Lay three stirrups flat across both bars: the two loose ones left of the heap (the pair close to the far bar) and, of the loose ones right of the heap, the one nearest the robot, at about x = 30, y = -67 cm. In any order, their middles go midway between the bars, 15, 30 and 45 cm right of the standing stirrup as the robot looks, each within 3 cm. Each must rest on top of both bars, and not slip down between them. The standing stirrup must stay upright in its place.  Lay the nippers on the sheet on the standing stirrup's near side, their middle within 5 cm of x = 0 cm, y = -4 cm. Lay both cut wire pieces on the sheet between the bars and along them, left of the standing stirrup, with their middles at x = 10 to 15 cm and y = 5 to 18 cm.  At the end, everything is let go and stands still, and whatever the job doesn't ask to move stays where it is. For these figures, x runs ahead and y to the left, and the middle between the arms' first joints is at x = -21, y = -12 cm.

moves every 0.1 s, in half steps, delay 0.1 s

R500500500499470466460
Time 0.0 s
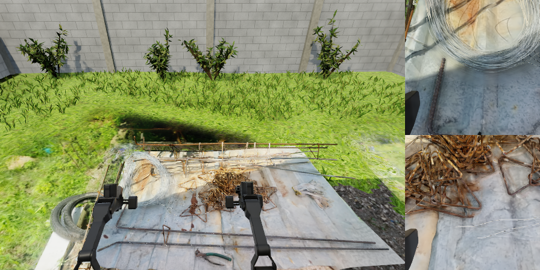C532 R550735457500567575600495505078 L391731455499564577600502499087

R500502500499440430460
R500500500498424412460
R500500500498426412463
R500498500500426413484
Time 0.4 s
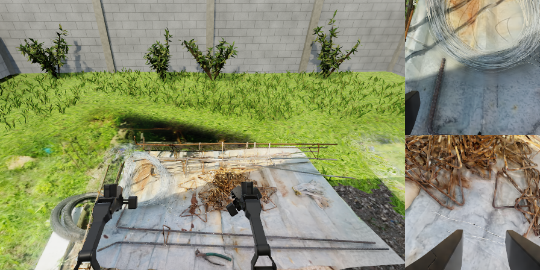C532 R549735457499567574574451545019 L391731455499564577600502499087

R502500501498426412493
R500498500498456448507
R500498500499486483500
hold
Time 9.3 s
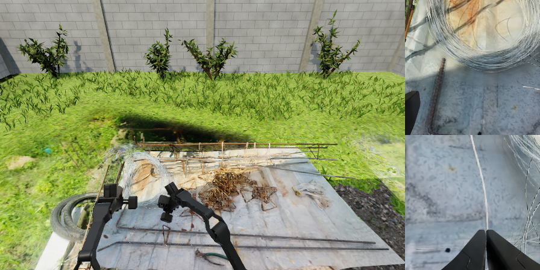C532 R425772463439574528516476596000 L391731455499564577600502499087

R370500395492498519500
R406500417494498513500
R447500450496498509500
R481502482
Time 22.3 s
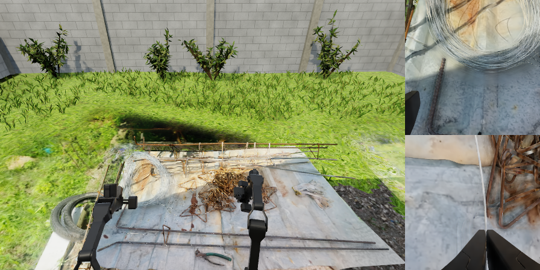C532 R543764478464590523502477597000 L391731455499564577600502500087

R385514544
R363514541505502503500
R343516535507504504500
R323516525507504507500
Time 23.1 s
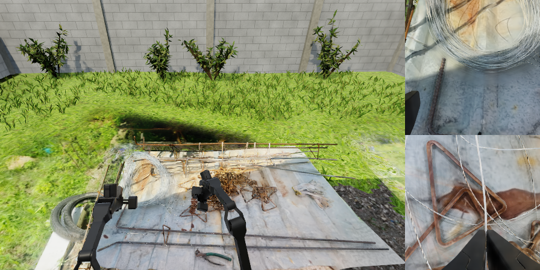C532 R479771485458585530510471595000 L391731455499564577600502500087

R289506435502504523500
R300506418498504525500
R314504404496502524500
R333500397496500524500
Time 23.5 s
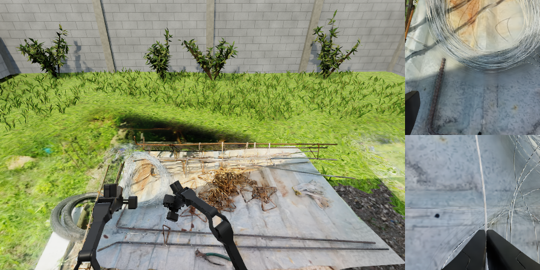C532 R434772466445577531517474595000 L391731455499564577600502500087

R355500397495500523500
R379500403493500522500
R406498417493502517500
R432498436495500511500
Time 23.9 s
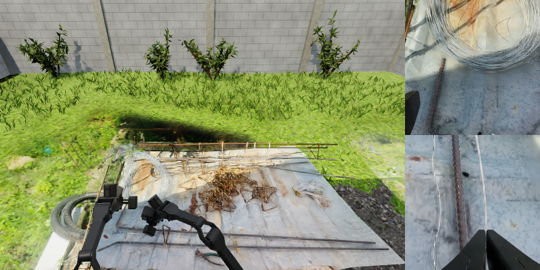C532 R413772449436571529520480596000 L391731455499564577600502500087

R462498463496500507500
R487500487
hold
hold
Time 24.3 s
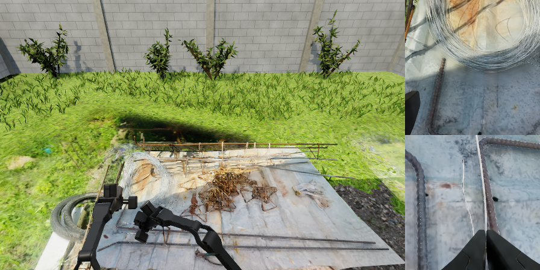C532 R409773444435570528521481596000 L391731455499564577600502500087

hold
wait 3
R493548503501502491500
R488638504506508473500
R491666503508508467500
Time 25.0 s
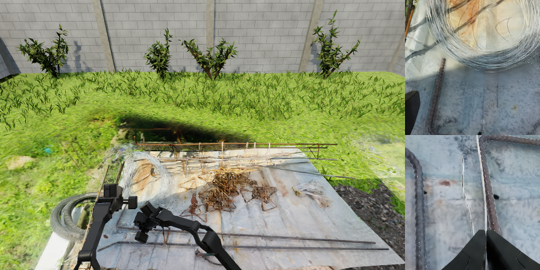C532 R407782445440574530522479595000 L391731455499564577600502500087

R498602496504504479500
R498522499
R499496502
hold
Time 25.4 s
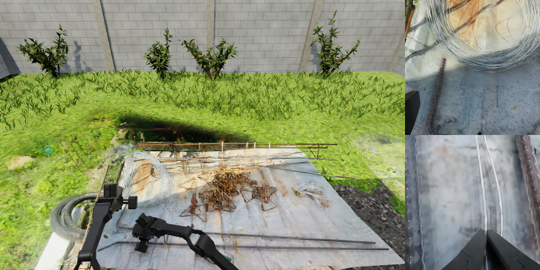C532 R407796444448579533521474594000 L391731455499564577600502500087

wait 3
R500504500
R500508500
R500510500
R500510500
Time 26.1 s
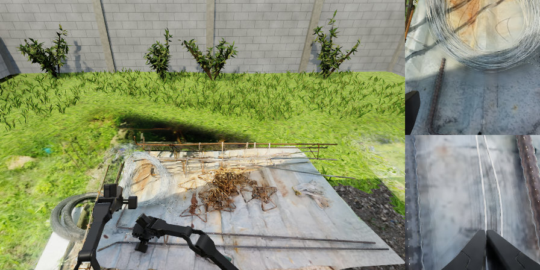C532 R407797444448579533521474594000 L391731455499564577600502500087

R500506500
hold
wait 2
R507462500498500499514
R514422500498500499512
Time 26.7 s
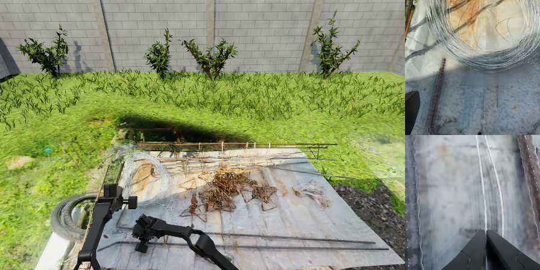C532 R408796444448579533521475595001 L391731455499564577600502500087

R510436499502500501510
R502472501
hold
hold
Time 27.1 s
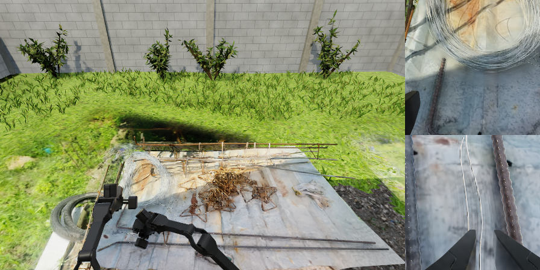C532 R409788445448579533521475594011 L391731455499564577600502500087

hold
R498496499
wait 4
R512470501499498504540
R524442499499498509540
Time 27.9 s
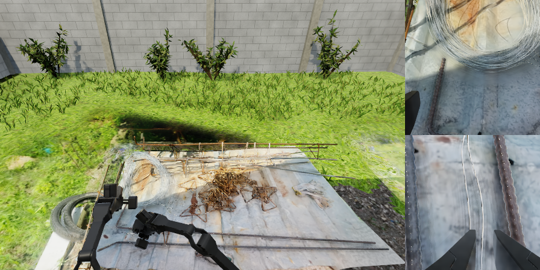C532 R410787444448579533521475594025 L391731455499564577600502500087

R531424501499498512540
R529424503499498512522
R529426500499496512508
R527426499499496512500
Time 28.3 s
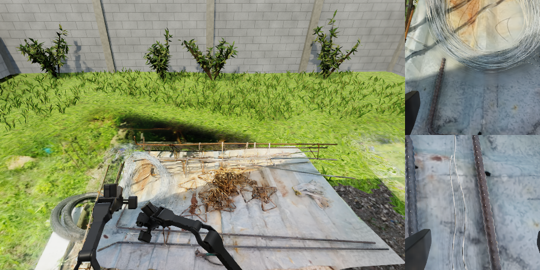C532 R416769445439573531521477595069 L391731455499564577600502500087

R517454499500498507500
R506486499
hold
hold
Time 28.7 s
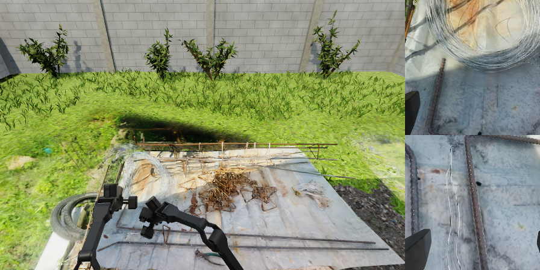C532 R417765445438572531521478595069 L391731455499564577600502500087

hold
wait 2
R504500501
R521498504499500497500
R545498508498500496500
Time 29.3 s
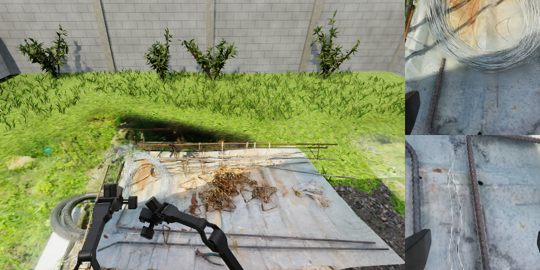C532 R419765445438573531521478595069 L391731455499564577600502500087

R568496509497502493500
R587498510496502492500
R605498505495502489500
R621502498493502488500
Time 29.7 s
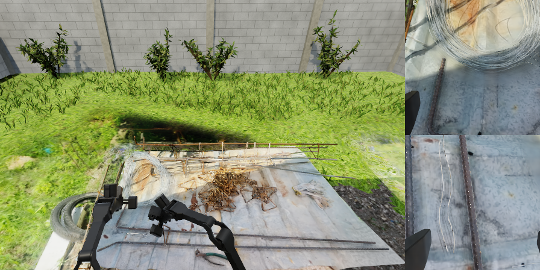C532 R435764447443576529521480596069 L391731455499564577600502500087

R633508487491502489500
R641514475488502490500
R643520465488502490500
R642526452489502491500
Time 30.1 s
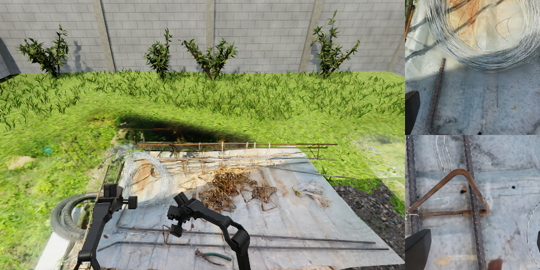C532 R463766443449582524522485596069 L391731455499564577600502500087

R637534442489504491500
R629540432488504492500
R617542428487504494500
R604546425486502496500
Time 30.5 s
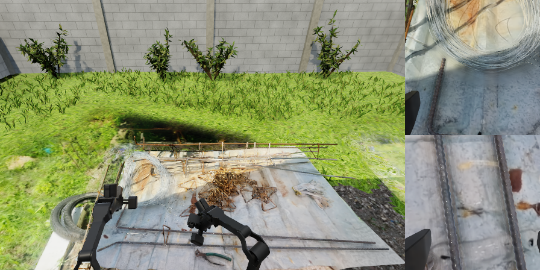C532 R489773430454587519523491597069 L391731455499564577600502500087

R592548426488502497500
R577546431489504498500
R561542440491504499500
R546536449493502500500
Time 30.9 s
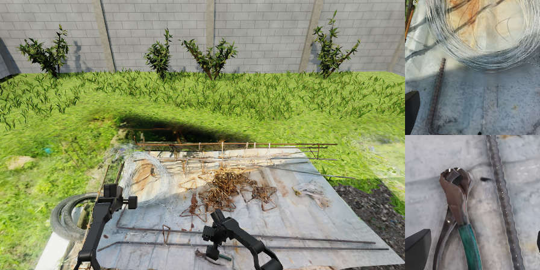C532 R505782416455589513526499597069 L391731455499564577600502500087

R531528460
R518516476497500501500
R508506491
hold
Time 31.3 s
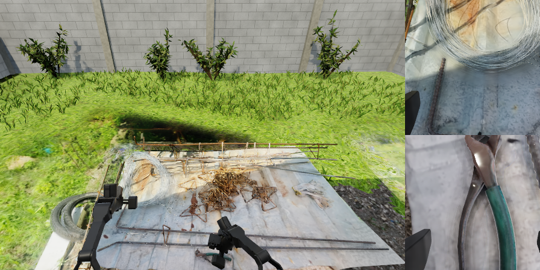C532 R510785411455589511526501597069 L391731455499564577600502500087

hold
hold
hold
R496506502
R487524508
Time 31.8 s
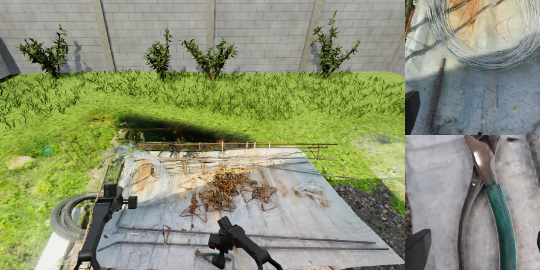C532 R509786411455588511525501597069 L391731455499564577600502500087

R476546511
R472556510
R477552506
R486536503
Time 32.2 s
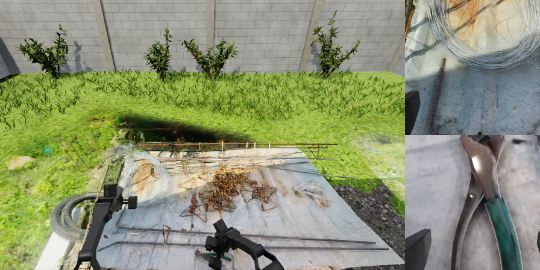C532 R505795413455589511525501597069 L391731455499564577600502500087

R494516501
R498506499
hold
hold
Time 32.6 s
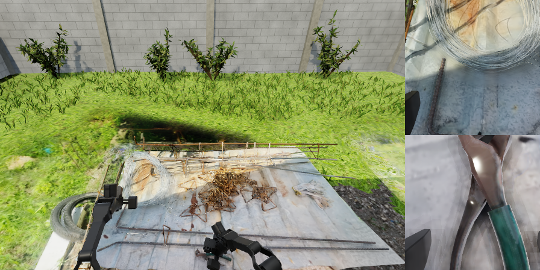C532 R504797413455589511525501597069 L391731455499564577600502500087

hold
hold
R500500500500502500463
R503500499500502500463
R503500499500500500478
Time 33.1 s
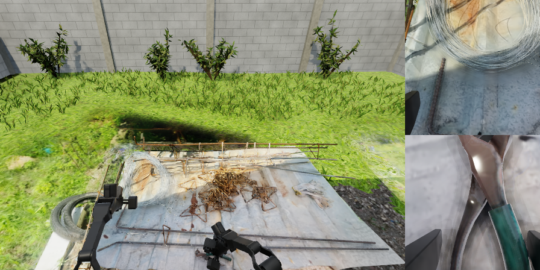C532 R504797413455589511526501596042 L391731455499564577600502500087

R500500500500500500491
R500500500500500500491
R500500500500500500491
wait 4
R490468501
R481436500
